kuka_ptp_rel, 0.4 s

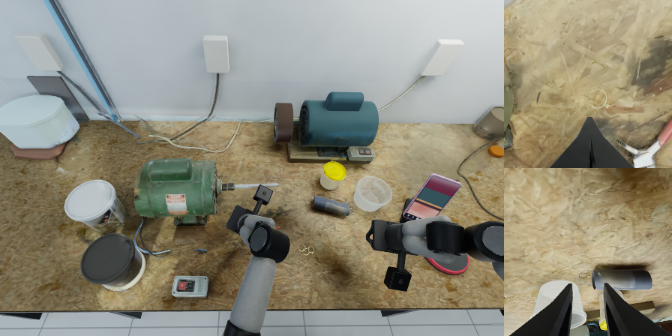R joints 2 60 -4 -131 -62 -51 -66, 413 -203 113, 34 6 -94, 12 99 11, 26. L joints 9 3 -22 -115 -46 76 -28, 492 134 45, 53 9 -84, -34 -89 -31, 0. Camera 180 128 721, 60 -2 -80, 0 -100 2

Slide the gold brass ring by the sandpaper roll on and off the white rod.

R: PTP_REL {A1 0.56, A2 -3.94, A3 0.03, A4 2.96, A5 -7.98, A6 -0.09, A7 4.78}
R: GRIP(13.1)
L: PTP_REL {A1 -0.64, A2 5.98, A3 -1.51, A4 -2.78, A5 0.26, A6 -1.61, A7 -4.08}
